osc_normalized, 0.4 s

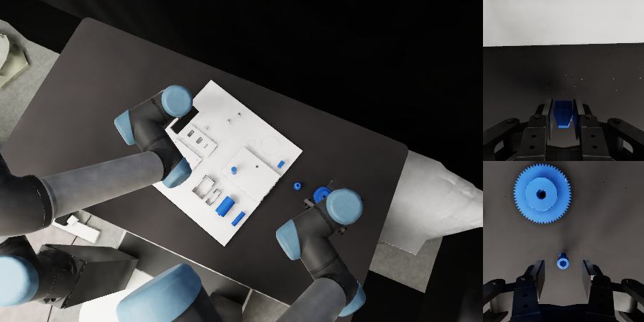R 445 -401 58, 0 -1 -100, -29 -96 1, 36. L 589 179 42, 16 45 -88, -95 32 -1, 19. Camera 269 -231 1130, 22 9 -97, 39 -92 0

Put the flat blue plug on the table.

[0.000, 0.000, 0.000, 0.000, 0.000, 0.000, 0.15, -0.002, 0.014, -0.018, 0.158, -0.054, 0.001, 0.99]
